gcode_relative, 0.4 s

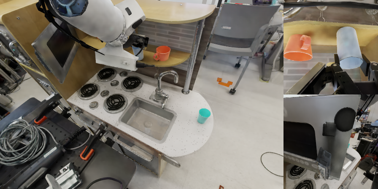R 685 -66 308, 69 16 -70, -21 98 2, 40. Camera 287 -381 602, 50 41 -76, 55 -83 -9

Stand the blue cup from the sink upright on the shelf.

G91 G1 X-0.9 Y0.0 Z0.6 A0.1 B0.1 C0.2 S39.0
